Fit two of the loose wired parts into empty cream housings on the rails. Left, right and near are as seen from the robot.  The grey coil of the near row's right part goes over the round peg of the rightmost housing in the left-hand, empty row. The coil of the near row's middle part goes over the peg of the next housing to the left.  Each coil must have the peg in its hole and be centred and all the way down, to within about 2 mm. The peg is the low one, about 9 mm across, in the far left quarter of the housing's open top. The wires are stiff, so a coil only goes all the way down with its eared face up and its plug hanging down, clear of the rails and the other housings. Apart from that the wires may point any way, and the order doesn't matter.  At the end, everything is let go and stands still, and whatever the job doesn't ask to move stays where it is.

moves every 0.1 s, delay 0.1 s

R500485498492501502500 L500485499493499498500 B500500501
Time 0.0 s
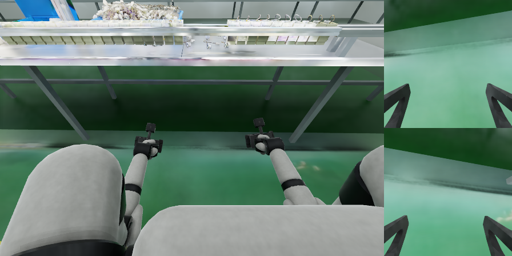C545 R588655387513567573598478502090e577601270 L442660381484568571597523499090e456602266

R499469496486502505500 L498470499486498496500
R498452502485501506500 L499457503484498494500
R501448505486501505500 L497451507485498494500
R502454501484501505500 L495456503484498494500
R500456499484501506500 L496458502484498495500
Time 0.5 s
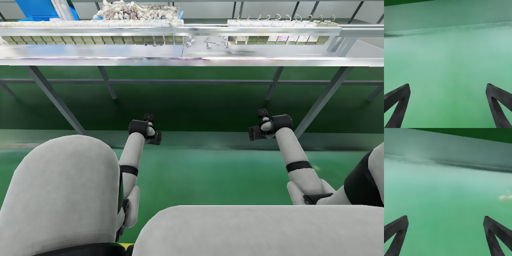C545 R588643382509585551599487504090e581595279 L443648379490586551599513498090e453596275

R501454501484502506500 L496457502484498495500
R502455499483502506500 L497458501483498494500
R501455499484502506500 L497457501483498494500
R507452496481503503500e519414534 L494455501484498496500
R509441500488501502500e514415525 L491444501490498499500
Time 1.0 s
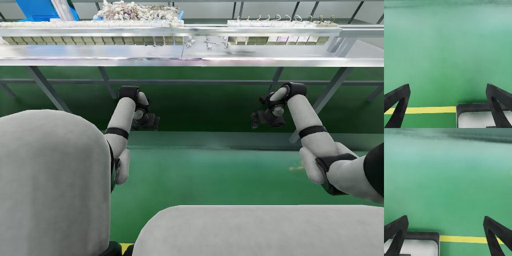C546 R588629377499598522600500503090e588578291 L447633376501597523600500497090e449578290

R508448507499501499500 L491454503498498501500
R505452506502499499500 L493451502
R500474498500500499500 L495471498
R499464500499499500500 L495462497
R500470500501501500500 L495470498
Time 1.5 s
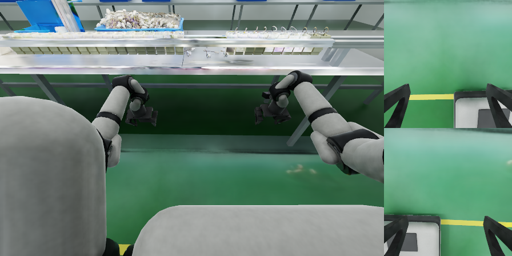C545 R585621381499599516600500503090e586564300 L441625381501598518600499499090e441566299

R499459503501499501500 L496458498
R500468501501501499500 L496468499
R500461501499499500500 L496458499
R500468501501501499500 L495468499
R500459502500499500500 L495457499
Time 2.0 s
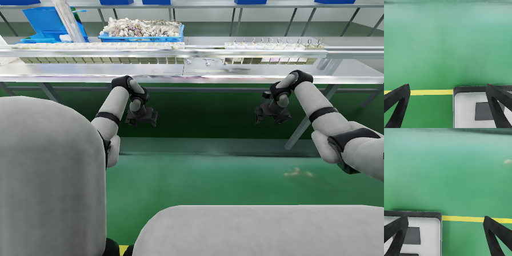C546 R589621375499599515600501502090e589565295 L444625376502598517600499498090e443567294

R500469501501501499500 L495467500
R498460502500499501500 L495456500
R500469501502502499500 L495468500
R499460502500499500500 L496457499
R500469499501502499500 L495468499
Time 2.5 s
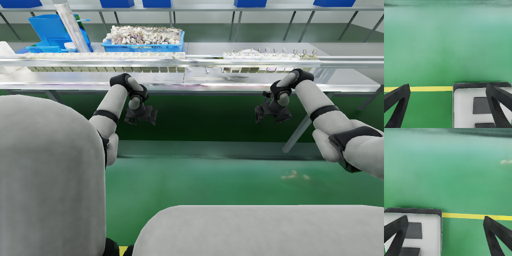C546 R590621377499599515600501503090e591564296 L445624376501598518600499499090e444567295

R499460502500499500500 L495457499
R500468500502502499500 L495468500
R499460501500499500500 L497456500
R501470501501500499500 L495468499
R499480500501501498500 L495480498
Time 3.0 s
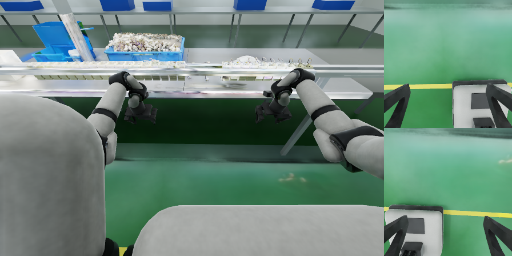C546 R585621378498599515600502503090e586564297 L440622378502598518600498498090e439566297

R501469502501501500500 L495468498
R494476499500500501500 L496472497
R498458503501499501500 L496457499
R500467502502501499500 L499469500
R500460503500499500500 L497456500
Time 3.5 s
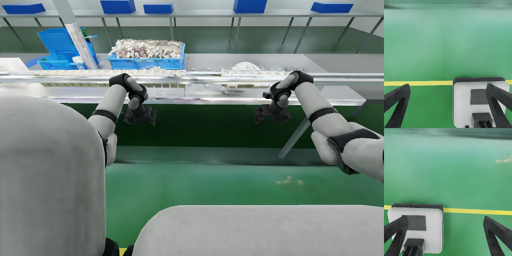C545 R588625377499599516600501501090e587569297 L443627379501599517600499497090e440569298

R500470500501501499500 L496467500
R498459503501499501500 L497456499
R499468501501501499500 L496468499
R493470497501494499495 L498470494500507502494
R489468495502487500495 L501469489500514502494
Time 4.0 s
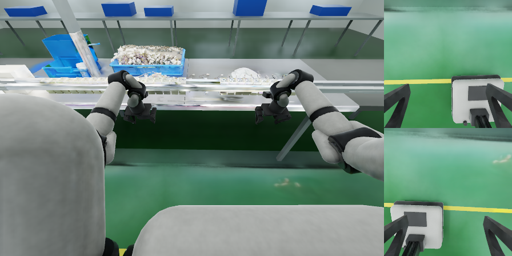C545 R586620380498599516600501504089e589564299 L442620379502598518600499497088e440564297

R483472491501482500493 L504472481499518501490
R485475491502482500500 L500475478500517501494
R481477493503481500492 L502479477500518501491
R481482493503481500495e518458493 L503485475499519501495e472453481
R483484493503481501493e515455493 L501485478500518502492e477450482
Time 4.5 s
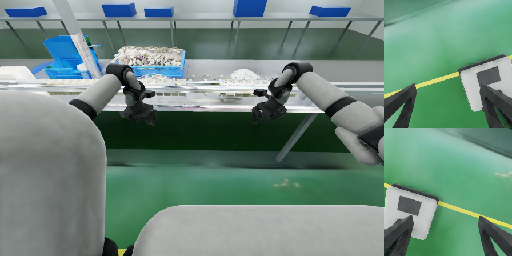C546 R579616370493599514595502533076e599556291 L451616368508599515593498463074e429555290

R483480494503481501500 L499481481502517501495
R483480497504481501493 L500480484503518501492
R479484495504480501500 L503486480501519501495
R478487492503480501494 L504488479500518501492
R479488492502480501500e501473495 L504487480501518501495
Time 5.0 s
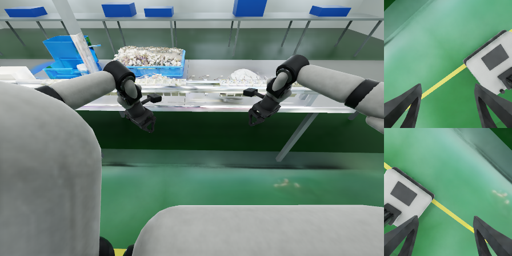C546 R569611365486598513578503562065e603541289 L455612357513598512575498434061e421538282

R479486493502480501494e500474495 L504486481502518501492
R479485494503480501500 L504489480501518501495
R477487493503480501493 L504489480500518501492
R477489490502480501500 L505489480500519501495
R476490489501479502493 L506488479501519501492
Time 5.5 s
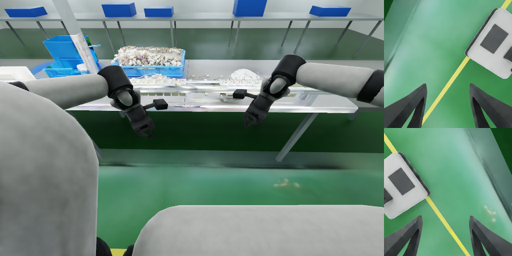C546 R559608361481598510553502584054e604532286 L460608347516598507549499413048e418528274

R477488490502479502500 L505489478501518501495
R476488490502480501493 L505489477500518501492
R475489488501480501500 L506489478500518501495
R475489488501480501493 L507489478501517500491
R476489489501482501495 L506490480501515500494
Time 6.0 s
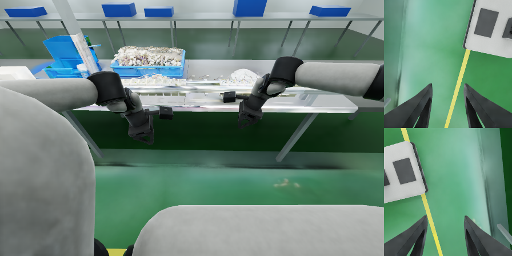C546 R549604356477597504523502597043e604527285 L465604336518598502516499401036e416521265

R481490492501486501500 L502491484500511501500
R483492493501489501494 L501492488500508501493
R484493493501490501495 L502492489501506500493
R485494493500491501500 L501494490500505500500
R488494494500493501500 L500494493500504501500
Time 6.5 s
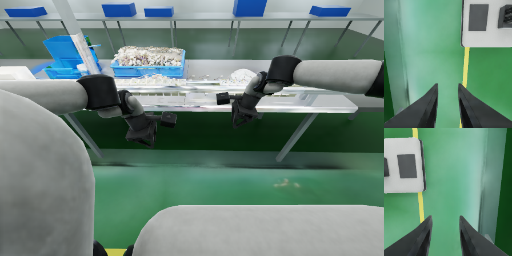C546 R542601352475597500504501600032e603525285 L468602328518598499498499400023e415517260

R489494495501494500500 L500495494500504501500e504489494
R488495495501494500500 L502495493500504500500e504489494
R488495495500493501500 L500492498502503501500
R488495494500493501500 L501491500502503500500
R492496496500496500500 L500495499
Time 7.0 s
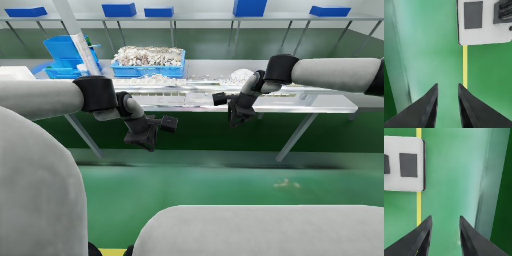C546 R538600351475597499497500600033e602524285 L469601324518598497491499400023e416514257

R494496497 L498497499
R495497498 L497497500
R496498498 L497497500
R496498498 L498497500
R497498498 L498497501
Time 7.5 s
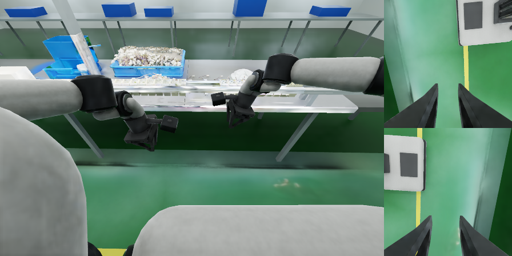C546 R537600351475597499495500600033e602524285 L469600324518598497490499401023e416513257

R498498498 L499497501
R498498499 L499498500
R499499499
hold
hold
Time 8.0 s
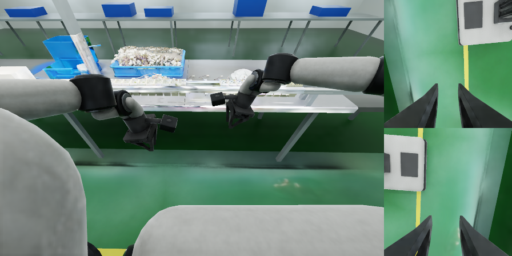C546 R537599350475597498494500600033e602524286 L468600324518598497490499401023e416513257

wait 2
B505500500
B510500500
B515499500
B518499500
B520499500
B520499500
B520499500
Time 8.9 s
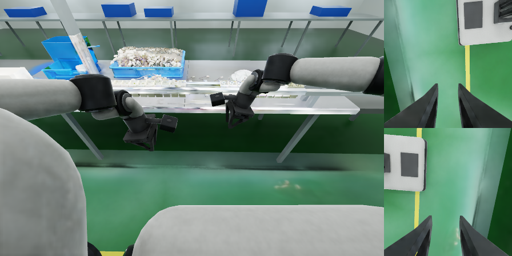C546 R534599350475597498494500600033e599523285 L466599324518598497490499400023e414513256

B520498500
B520498500
B519498500
B519498500
B519498500
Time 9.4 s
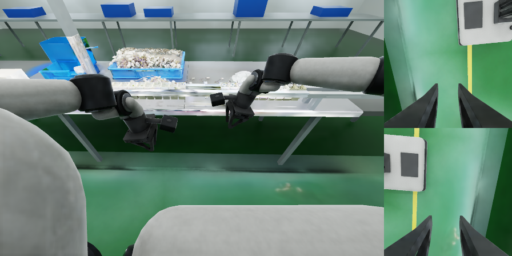C546 R533602351475597498494500600033e599526287 L465602325518598498490499400023e413516257

B520498500
B520498500
B520499500
B520499500
B520499500
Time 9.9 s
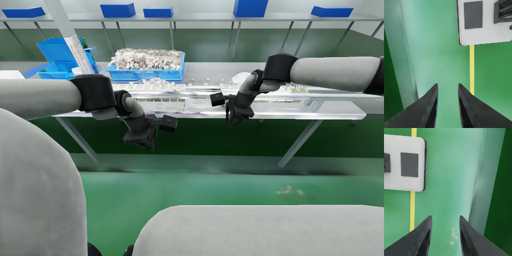C546 R534599350475597498493500600033e600523287 L466599324518598498491499400023e414512256

B520498500
B520498500
B519498500
B519498500
B519498500
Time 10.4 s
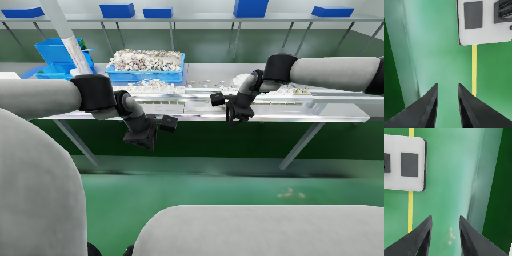C546 R534604352475597498493500600033e600528289 L467604326518598498491499400023e415518257

B520498500
B520498500
B520499500
B520499500
B520499500
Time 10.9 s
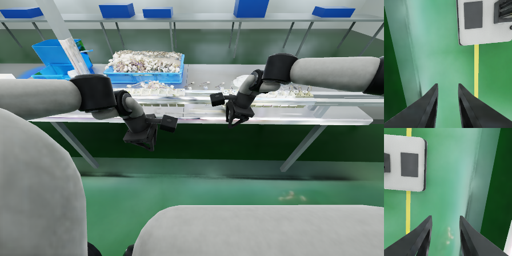C545 R535597351475597498492500600033e602522287 L468598324518598498491499400023e416511256

B520498500
B520498500
B519498500
B519498500
B519498500
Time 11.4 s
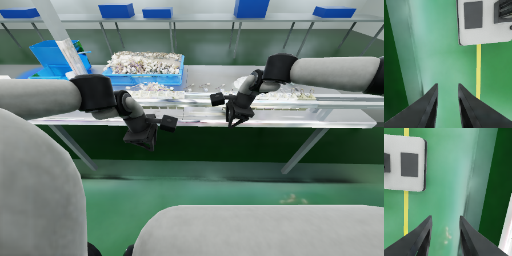C545 R536600351475597498493500600033e602524287 L468600325518598498491499400023e417514257

B520498500
B520498500
B520499500
B520499500
B520499500
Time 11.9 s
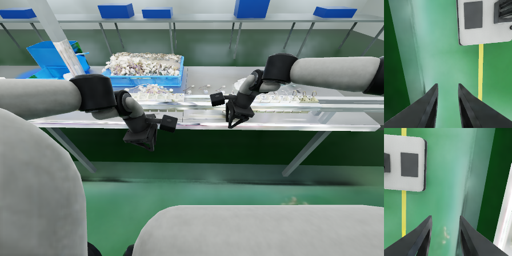C546 R536599351475597498492500600033e603523287 L469599324518598498491499400023e418513255

B520498500
B520498500
B519498500
B519498500
B519498500
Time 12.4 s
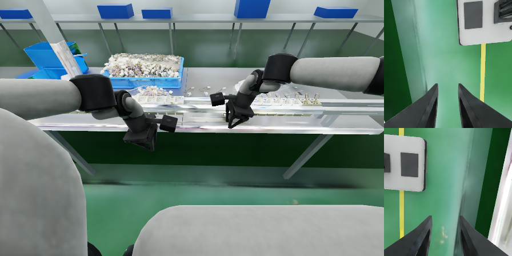C545 R532594351475597498493500600033e598518287 L464594325518598498491499400023e413508256

B520498500
B520498500
B520499500
B520499500
B520499500
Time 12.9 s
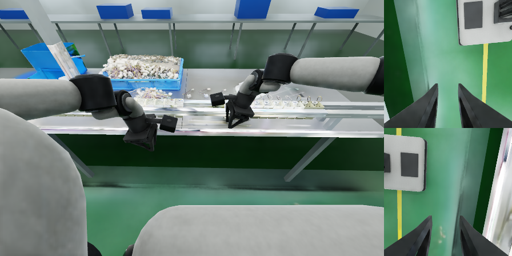C545 R532594352475597498491500600033e599519289 L465595324518598498492499400023e414508255

B520498500
B520498500
B519498500
B519498500
B519498500
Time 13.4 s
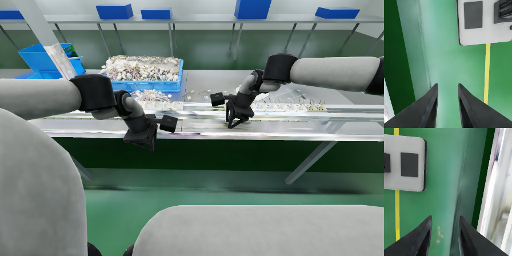C545 R534598351475597498494500600033e600522287 L467598325518598497490499400023e415512257

B520498500
B520498500
B520499500
B520499500
B520499500
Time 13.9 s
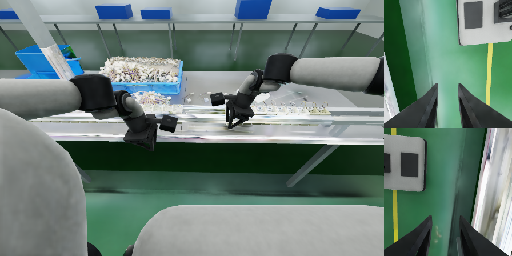C545 R535598351475597498493500600033e601522287 L467598324518598498491499400023e416512255

B520498500
B520498500
B519498500
B519498500
B519498500
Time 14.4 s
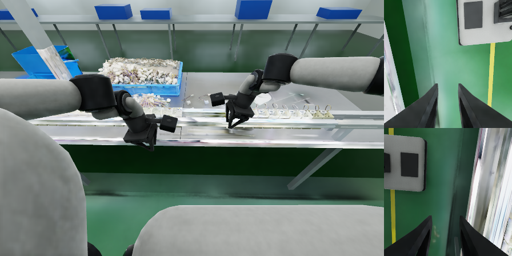C545 R533597351475597498493500600033e599521287 L465598324518598498491499400023e413511256

B519498500
B520498500
B520499500
B520499500
B520499500
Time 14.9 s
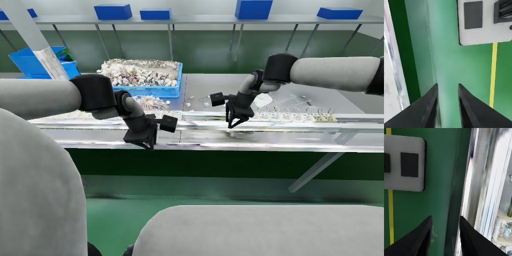C546 R537602355475597498494500600033e602526291 L469602329518598497490499401023e417515261

B520498500
B520498500
B520498500
B519498500
B519498500
